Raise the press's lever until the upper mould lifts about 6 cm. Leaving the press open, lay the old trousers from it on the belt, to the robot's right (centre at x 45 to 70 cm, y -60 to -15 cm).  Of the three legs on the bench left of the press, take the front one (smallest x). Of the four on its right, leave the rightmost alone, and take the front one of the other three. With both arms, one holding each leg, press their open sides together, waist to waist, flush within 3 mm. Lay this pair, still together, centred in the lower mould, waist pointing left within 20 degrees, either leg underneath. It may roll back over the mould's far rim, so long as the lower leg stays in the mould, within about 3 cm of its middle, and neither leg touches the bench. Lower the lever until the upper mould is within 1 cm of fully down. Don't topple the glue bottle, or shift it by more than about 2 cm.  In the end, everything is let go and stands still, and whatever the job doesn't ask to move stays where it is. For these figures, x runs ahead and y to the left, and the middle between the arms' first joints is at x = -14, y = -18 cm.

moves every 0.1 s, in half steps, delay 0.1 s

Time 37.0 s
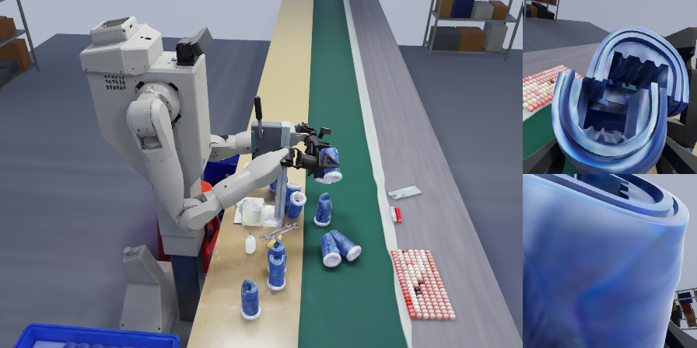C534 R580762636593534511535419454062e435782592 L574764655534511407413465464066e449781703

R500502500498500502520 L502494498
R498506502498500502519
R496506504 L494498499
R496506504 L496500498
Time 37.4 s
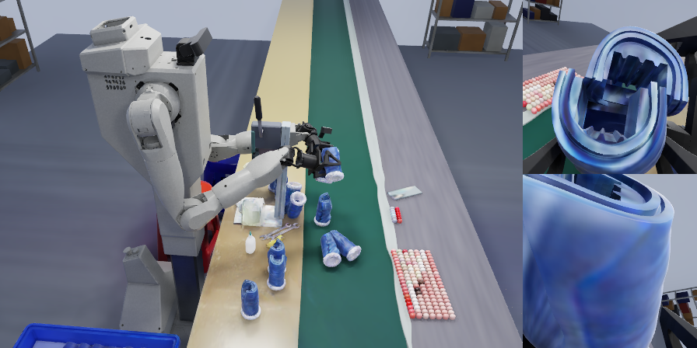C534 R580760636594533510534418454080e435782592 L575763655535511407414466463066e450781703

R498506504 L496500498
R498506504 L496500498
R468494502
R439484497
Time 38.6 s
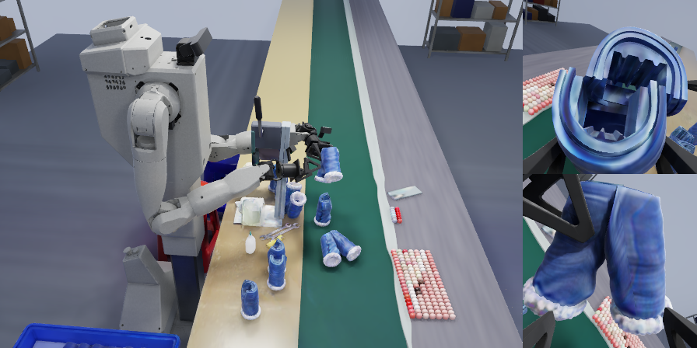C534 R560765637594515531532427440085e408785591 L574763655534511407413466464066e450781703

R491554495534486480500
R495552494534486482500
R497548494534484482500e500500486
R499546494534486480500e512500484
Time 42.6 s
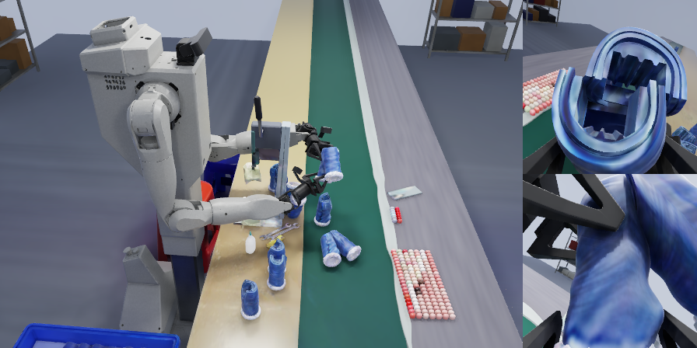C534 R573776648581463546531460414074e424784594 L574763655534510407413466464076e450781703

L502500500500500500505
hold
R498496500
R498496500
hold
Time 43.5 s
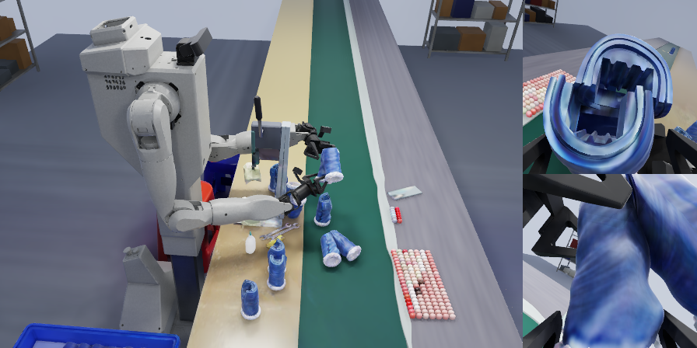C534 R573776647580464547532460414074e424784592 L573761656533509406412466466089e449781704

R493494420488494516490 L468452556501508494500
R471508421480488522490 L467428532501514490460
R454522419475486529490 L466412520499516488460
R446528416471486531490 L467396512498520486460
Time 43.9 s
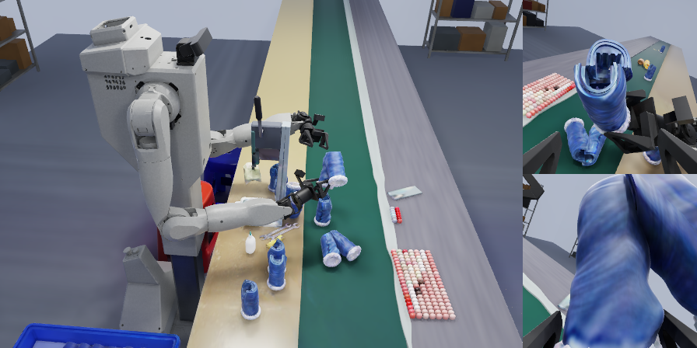C534 R571774633581479555543456421074e421783578 L566752666527507404409469472066e448780713

R446526414471486531490 L466386502498522484460e536478554
R439522422471484531490 L463380492500522482462e540476554
R433520427473484531490 L454384487500522482477
R422518436473484531490 L447392478500522482500
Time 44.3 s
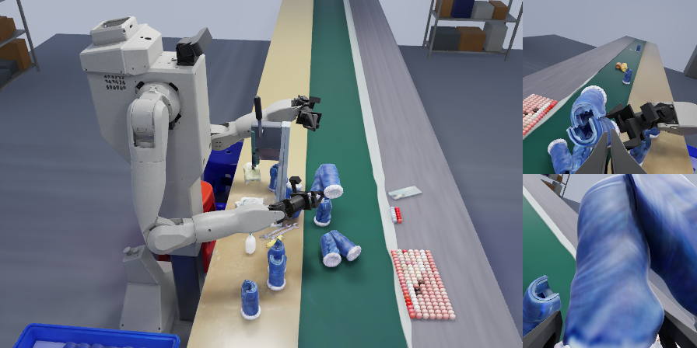C534 R558779616574512566564455438074e411779555 L557727666511503401403480488000e455776722

R411522446472486533490 L440398465498522482500
R398522457472484533490 L430406456498522484500e524482532
R395518462473484531490 L426408454496520484500e522480536
R393520464472484533490 L422424453500518486500
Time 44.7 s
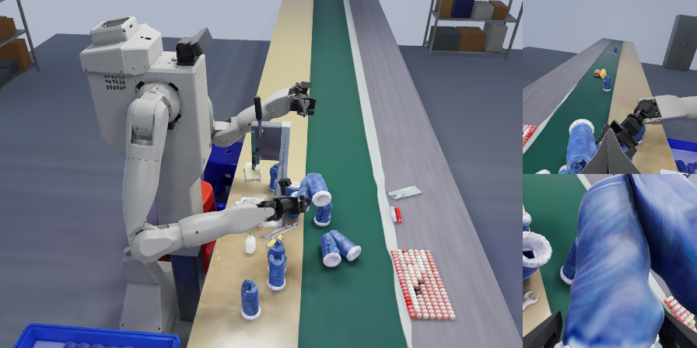C534 R542783608562538569578460452074e405772539 L545710658497500400401489503000e460774724

R393520464472484533490 L422432449501516488500
R393522476475484529490 L421442443499514490500
R393524484477486527490 L418450437497512490500e506500495
R388534503477488527490 L425464444497508492500e496500504
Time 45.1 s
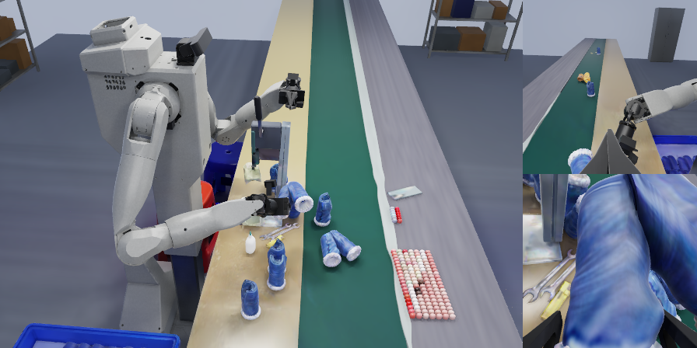C534 R521786602544561566590470467074e398761524 L530698647487500401401497513000e463773725

R385538517479488525490 L430476454500506496500
R383540530483488524490 L450488464
R385542531482488522490 L456494469e489504505
R398536528484490520490 L469500475e490498519
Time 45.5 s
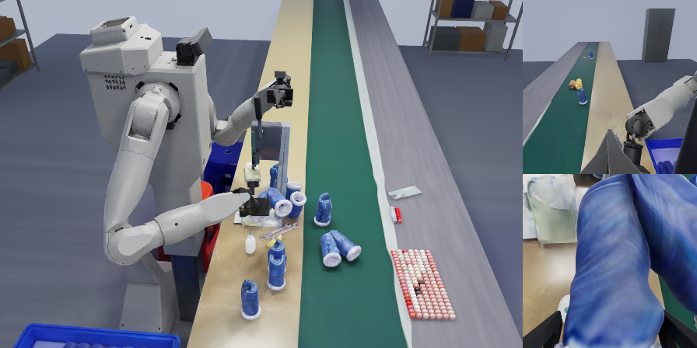C534 R499793607528576559596482479074e392754517 L518692638484499401401500516000e462773724

R412530522486492518490 L476504485
R441520513491496511490 L492502497
R461514509495498507490
R478510503 Le503490526
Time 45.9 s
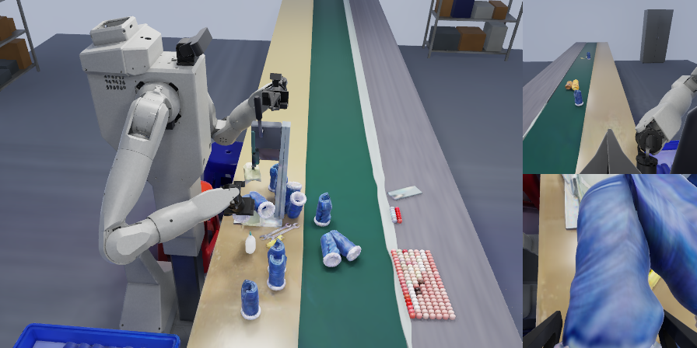C534 R484798611516582554598491485074e390752515 L514693635482500402402499518000e460773726

R490506499 Le503490526
R496502498 L498504502
hold
hold
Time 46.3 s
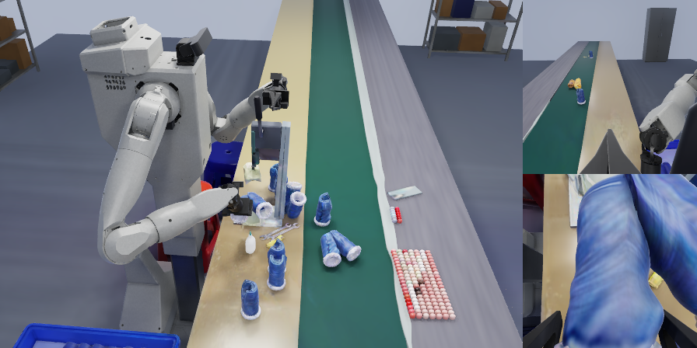C534 R483799611516583554598491485074e389751515 L515693636484500401401500516000e460772729

R498504498
hold
hold
R505526528502500504490
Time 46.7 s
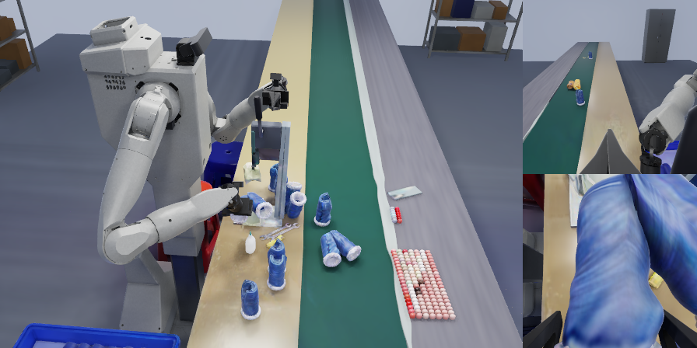C534 R482799611516583554598491485074e389752516 L514693635484500401401500516000e460772728

R513548557509502507490
R523556578513502509490
R529550579515502508490
R528544571517502506490
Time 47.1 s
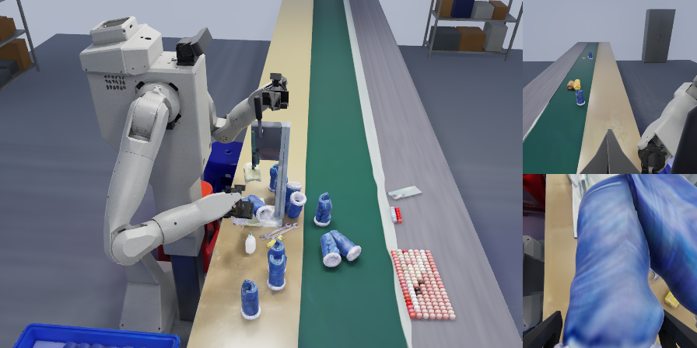C534 R483809621511581557599498484074e391760523 L514693635484500401401500516000e460772729

R526542569519502506490
R522540566523500505490
R520538566525500505490
R519536560523502503490
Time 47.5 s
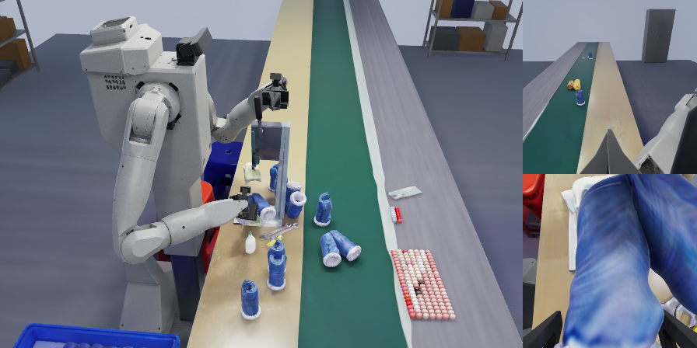C534 R487819635508573568599505484074e394769536 L514693635484500401401500516000e460772729

R517534560523500503490
R515524559519500504490
R514518553514500502490
R512510549512500501490
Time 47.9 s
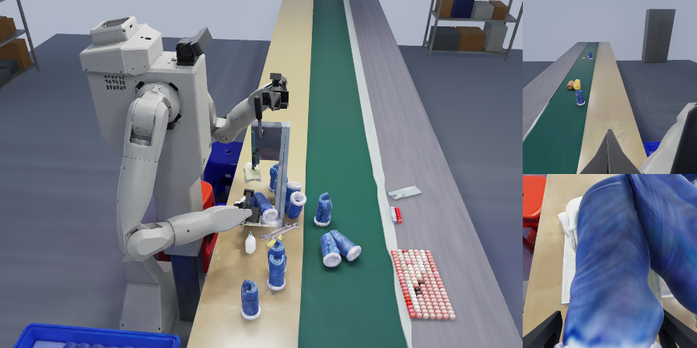C534 R489826644506565576598509484074e395774545 L514693635484500401401500516000e460772729

R511508547512500501490
R509506539510500501490
R510504531508500499490
R508502519506500499490
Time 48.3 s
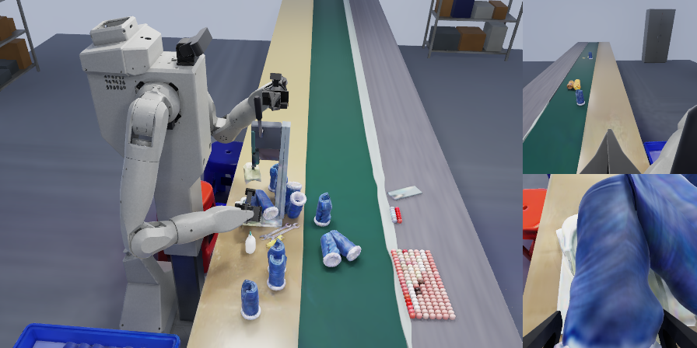C534 R490828650506561579598510485074e396776550 L514693635484500401401500516000e460772729

R506500513
R505498507
R505494507
R505494506504500500514
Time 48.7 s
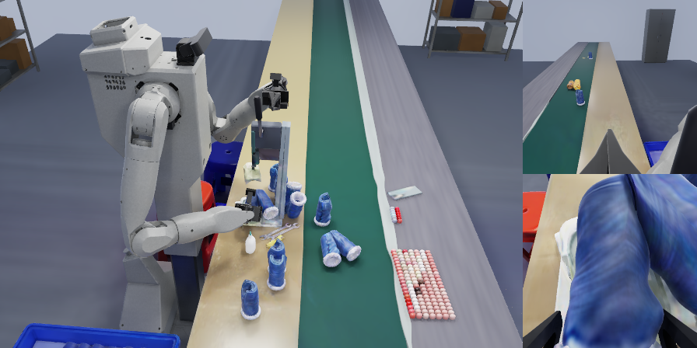C534 R490829652506560580598511485074e396777552 L514693635484500401401500516000e460772729

R505494506504500498513
R505494506504500500512
R502498504
hold
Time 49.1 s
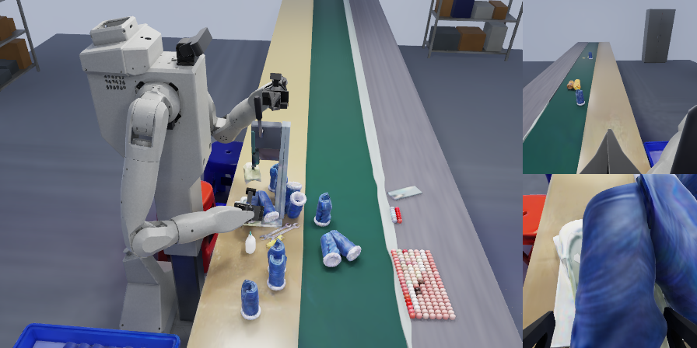C534 R491828653506558581598510485085e397777552 L514693635484500401401500516000e460772729

hold
hold
R498488482
R496478464
R489466453498506498500
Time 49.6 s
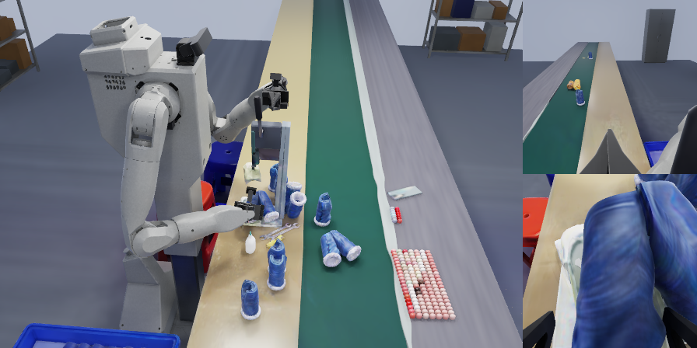C534 R491826652506557582598510486085e396777551 L514693635484500401401500516000e460772729

R476468444498510500500
R454464451500516502500
R460482466498512502500
R450482471498514504500
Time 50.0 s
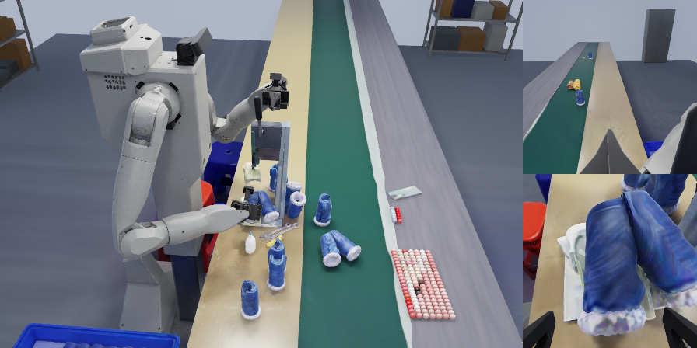C534 R488818643514557581597509477085e388773545 L514693635484500401401500516000e460772729

R469484477500512502500
R461474472500516502500
R452474469500520502500
R461484472498516502500
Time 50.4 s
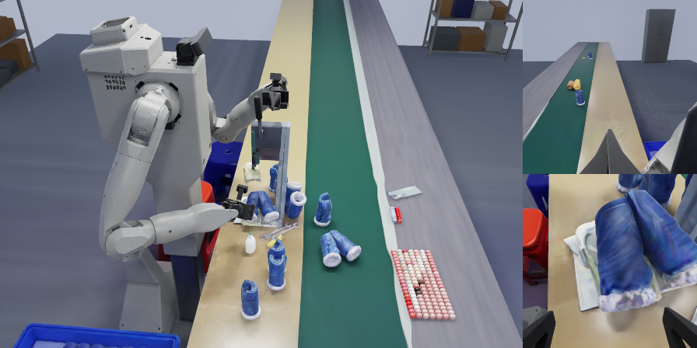C534 R483814638522557579594509467085e378768542 L514693635484500401401500516000e460772729

R460492484500508504500
R474488487500508502500
R486494485498506500500
R488498497e483494506
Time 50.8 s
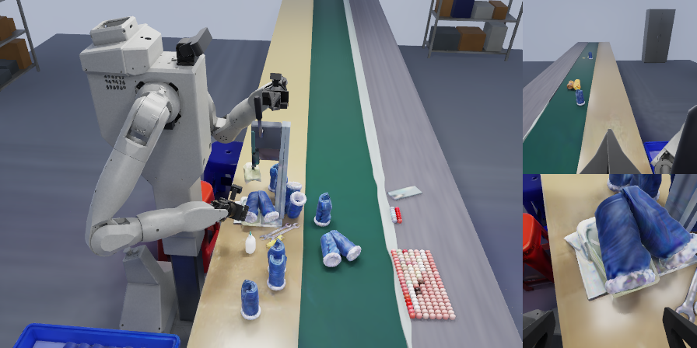C534 R478811634528558577591509460085e369764541 L514693635484500401401500516000e460772729

R494504499e491500507
R498504498
R496504500
hold
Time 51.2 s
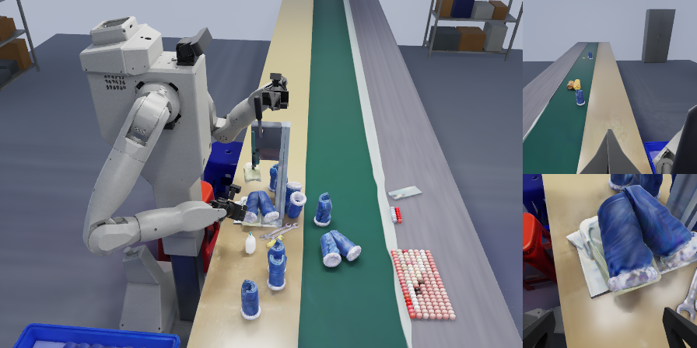C534 R477810633528558576591509460085e367763541 L514693635484500401401500516000e460772729

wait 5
L468496506
L436492507
L412498508e450502542
L417506510e444498557
L415520512
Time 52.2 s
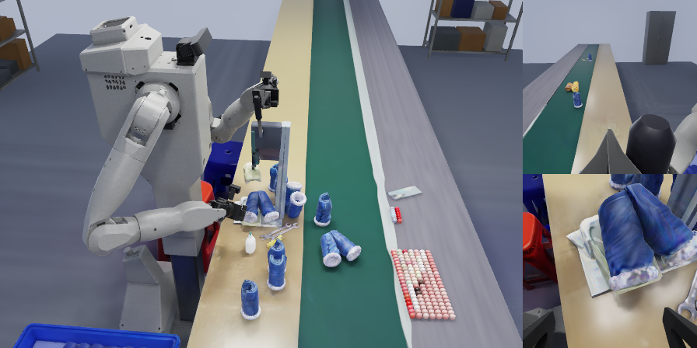C534 R477811633528558576591509460085e367763541 L504691636486499401401500514000e453774732

L404524509502506502500
L410534506500506502500e412494556
L416542508e405484571
L423556509502506504500
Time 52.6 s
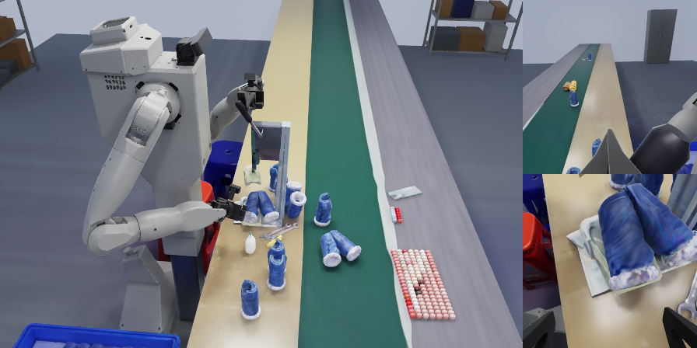C534 R477811633528558576591509460085e367763541 L487696639485499401401502515000e436773742

L426564506502504504500
L436570505e381474552
L440578507e379466552
L446592506e381462548
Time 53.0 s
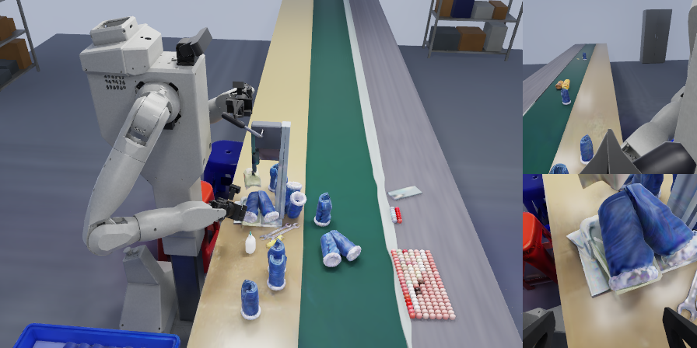C534 R477811633528558576591509460085e367763541 L478704640484498401401502516000e421770751

L452598505e383462536
L464598502e398466526
L472596503e416470520
L484580502505500506500
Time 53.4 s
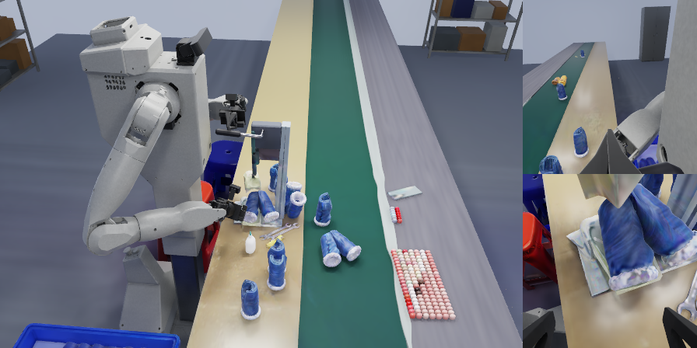C534 R477811633528558576591509460085e367763541 L471718640484498401401503516000e404765757

L496558500
L500534500
L502524502
L500516502
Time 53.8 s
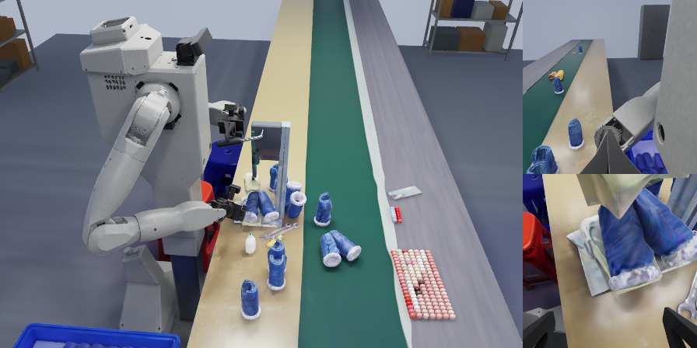C534 R477811633528558576591509460085e367763541 L469728640483499401401501517000e397762758

L502512500
L506488515
L510466533
L512458553
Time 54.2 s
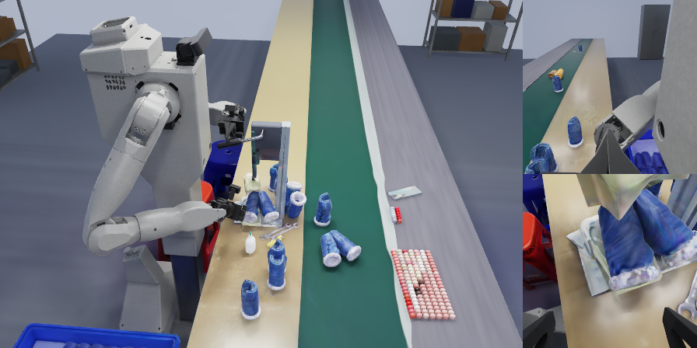C534 R477811633528558576591509460085e367763541 L470727642484499401401500516000e397761759

L507462562
L508476574
L511480581
L511486577
